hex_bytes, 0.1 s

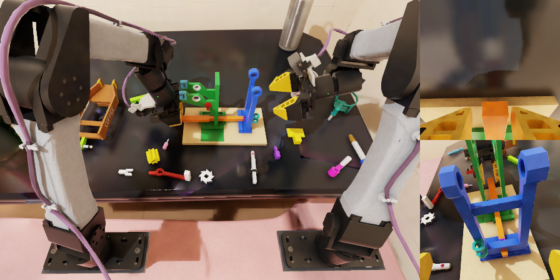R 174 422 428, -94 34 3, 9 15 98, 93. L -93 515 438, 30 95 -1, 3 0 100, 26. Camera 547, 0 82 57, 100 0 0

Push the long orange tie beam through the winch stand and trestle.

80080080080080080001282D7F07FC8047AF7E3B8C
